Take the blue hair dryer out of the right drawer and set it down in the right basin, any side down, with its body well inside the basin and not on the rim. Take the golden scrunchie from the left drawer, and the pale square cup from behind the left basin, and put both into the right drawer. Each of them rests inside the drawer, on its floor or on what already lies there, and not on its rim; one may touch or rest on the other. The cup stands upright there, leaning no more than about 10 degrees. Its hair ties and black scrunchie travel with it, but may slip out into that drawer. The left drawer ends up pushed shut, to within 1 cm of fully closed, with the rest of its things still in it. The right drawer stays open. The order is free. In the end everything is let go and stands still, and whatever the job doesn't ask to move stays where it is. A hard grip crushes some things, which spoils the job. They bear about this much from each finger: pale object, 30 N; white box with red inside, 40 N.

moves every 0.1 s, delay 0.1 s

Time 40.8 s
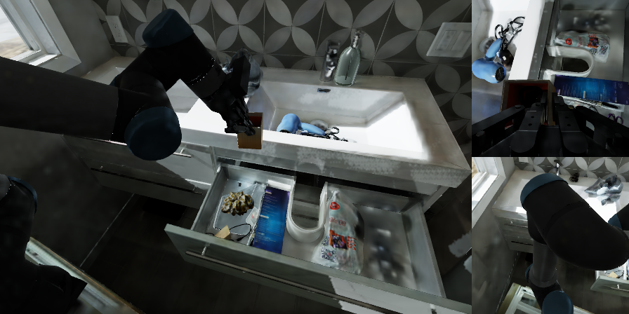C545 R508594366549586511485521403007

R609532447500523500500
R609533448500523500500
R609533448500523500500
R609534448500523500500
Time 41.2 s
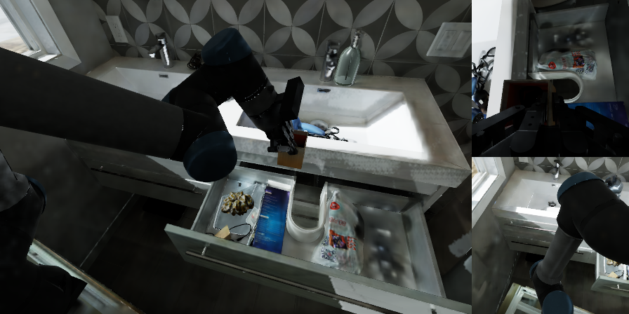C545 R533601354551586502468521408007

R608534448500523500500
R608536448500523500500
R607537449500523501500
R605543450500522501500
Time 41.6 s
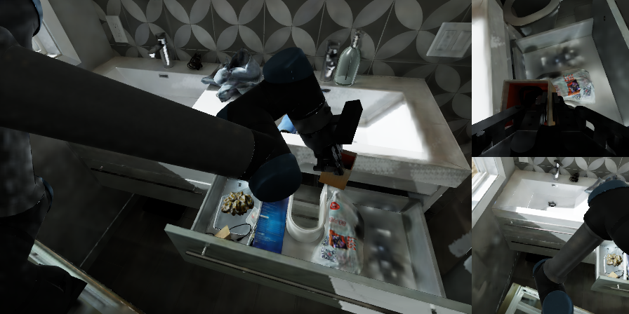C545 R560608342550586492451521415007

R603548452500522501500
R596561457499520501500
R589573462499518502500
R575586470498514502500
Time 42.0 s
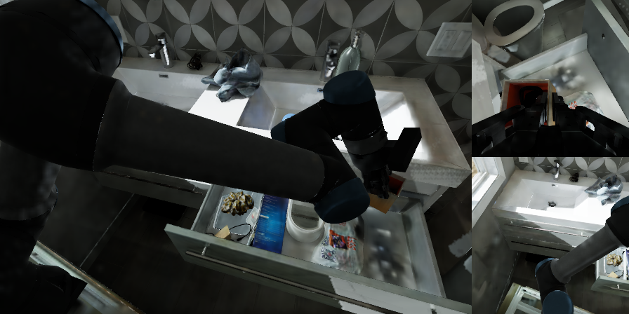C545 R584619331548586483437521426007

R562597477497511503500
R544599484497507503500
R529598489497505504500
R516591493497503503500
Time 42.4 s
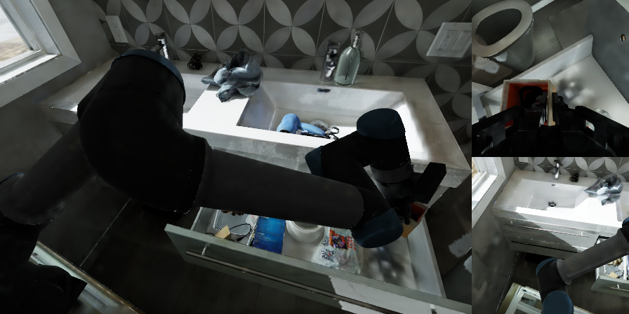C545 R600639326544587477429518432007

R508584495497502503500
R503569497498501502500
R501556498
R500543499
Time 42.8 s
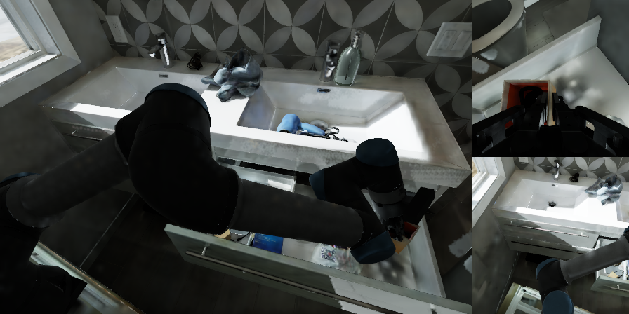C545 R604659324542587474427515433007

R499535500
R499524500
R499517500
R499511500500500501518
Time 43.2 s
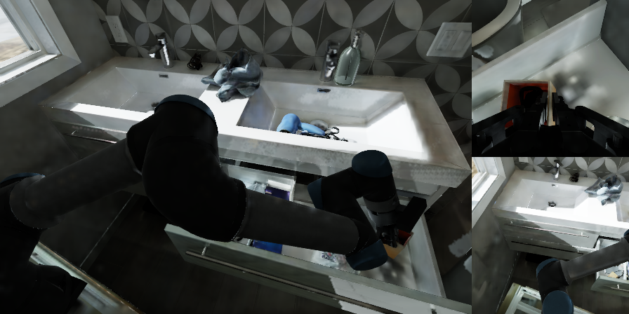C545 R604667324542587474427515433007

R499507500500500501518
R499505500500500501518
R500502500500500501518
R500501500500500500506
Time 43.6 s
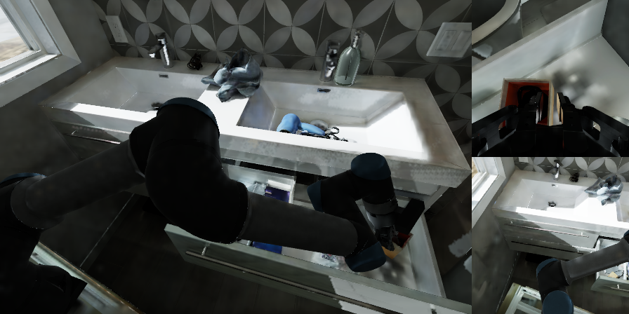C545 R603669324541587474427514433022

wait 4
R497487503
R494476505
R491458508
R489443511
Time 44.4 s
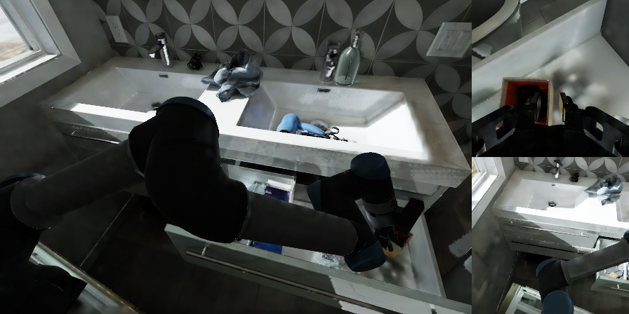C545 R603668324541587474427514433025

R489428510500500500514
R490416509500500500514
R492404506500500500538
R495396504500500500538
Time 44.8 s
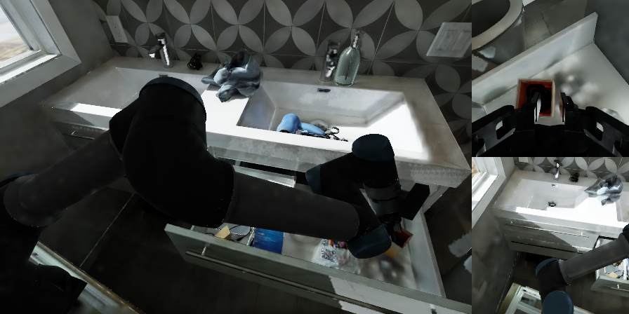C545 R600653326541588474427514433031

R497398502500500500540
R498403501500500500540
R499421500500500499533
R499438500500500499521
